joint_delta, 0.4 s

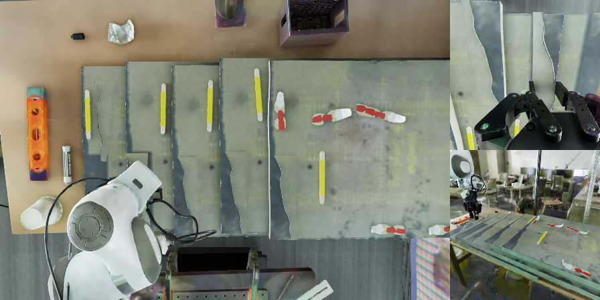R joints 13 6 9 -137 -2 143 22, 461 196 123, -1 -1 -100, -3 100 0, 38. Camera 614 9 1046, -6 -1 -100, 2 -100 1

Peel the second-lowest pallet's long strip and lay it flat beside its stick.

R485583490613489472497462
